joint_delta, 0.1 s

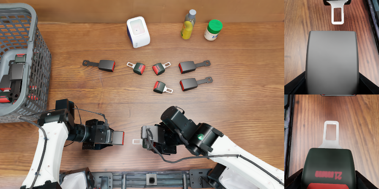R joints 47 67 41 -38 -24 -34, 135 -5 119, 1 59 -81, 100 -7 -4, 51. L joints 9 73 41 -71 46 110, 155 151 121, -4 -73 -68, -99 9 -4, 49. Camera 35 46 888, 35 -3 -94, -4 -100 1

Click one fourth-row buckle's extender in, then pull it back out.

R506489519509507510479 L499504494495529494481
